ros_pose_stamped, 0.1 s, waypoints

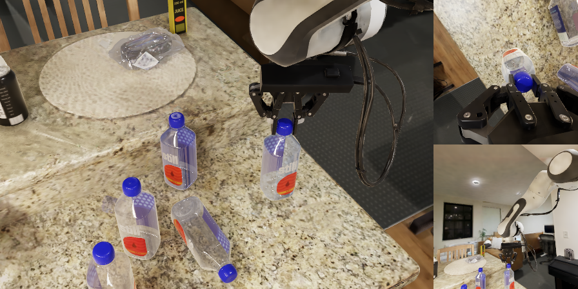R 512 -15 200, -1 0 -100, 52 86 -1, 32. Camera 23 421 741, 64 -38 -67, -51 -86 0
pose: {position: {x: 0.5124, y: -0.0155, z: 0.2000}, orientation: {x: -0.268, y: -0.963, z: 0.003, w: 0.002}}
gripper: {position: 0.0317}

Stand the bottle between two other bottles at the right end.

pose: {position: {x: 0.4871, y: -0.0680, z: 0.1809}, orientation: {x: -0.257, y: -0.966, z: -0.003, w: 0.002}}
gripper: {position: 0.0000}
